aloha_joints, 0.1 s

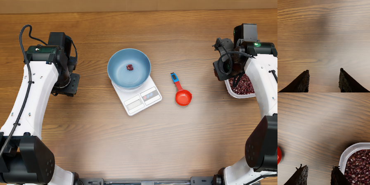R joints -5 103 83 -58 -5 -21, 386 -271 140, 24 5 -97, 29 -96 2, 23. L joints -2 98 85 -76 -12 5, 316 276 169, 2 21 -98, -12 -97 -21, 33. Camera 40 11 904, 34 1 -94, -1 -100 -2
[-0.032, 1.718, 1.481, -1.321, -0.206, 0.089, 0.37, -0.079, 1.793, 1.443, -1.013, -0.082, -0.358, 0.26]

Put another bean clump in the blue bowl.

[-0.032, 1.718, 1.481, -1.321, -0.206, 0.089, 0.36, -0.191, 1.765, 1.404, -1.011, -0.113, -0.461, 0.25]
